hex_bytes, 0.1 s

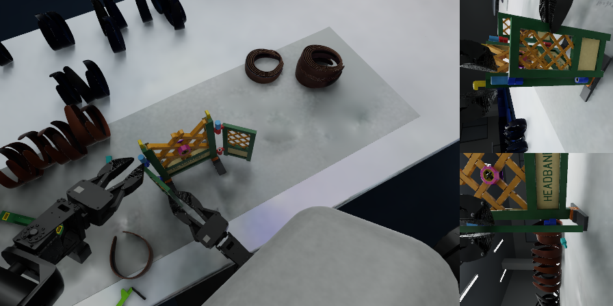R -148 714 169, -76 0 65, -65 0 -76, 10. L -224 617 223, 38 51 77, -89 -2 45, 25. Camera 872, 0 93 38, 100 0 0

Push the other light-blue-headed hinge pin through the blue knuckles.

800800800800800800FFF8027FE7BF800800800B72
